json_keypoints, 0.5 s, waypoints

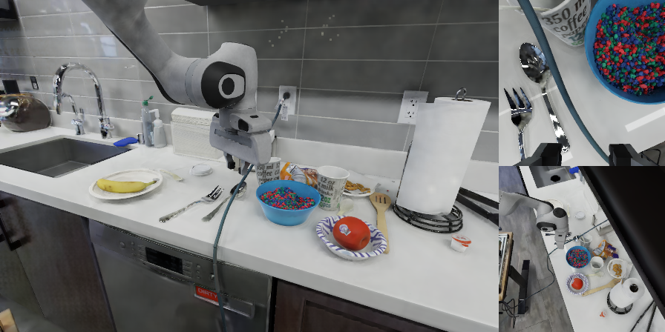R 580 33 148, -1 1 -100, -15 -99 -1, 34. Camera 137 -371 400, 72 58 -38, 64 -77 1
{"arm": {"points": [581.3, 31.6, 267.6, 583.7, 60.1, 147.9, 575.7, 6.3, 147.3]}}

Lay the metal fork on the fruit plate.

{"arm": {"points": [532.6, 162.3, 232.4, 534.5, 190.7, 112.5, 531.7, 134.4, 112.4]}}
